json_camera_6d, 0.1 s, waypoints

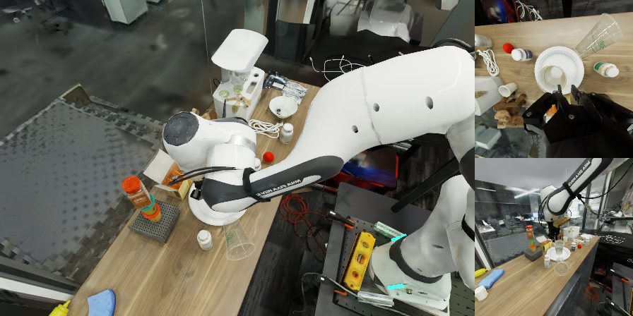R -81 82 763, 7 40 91, -39 85 -34, 26. Camera 835, 0 -57 -82
{"arm": {"position": [-0.081, 0.082, 0.763], "rotation": [0.917, 0.337, -0.213, -0.393, 0.853, -0.343], "gripper": 0.026}}

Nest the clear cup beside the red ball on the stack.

{"arm": {"position": [-0.066, 0.085, 0.729], "rotation": [0.953, 0.279, -0.116, -0.301, 0.914, -0.274], "gripper": 0.026}}
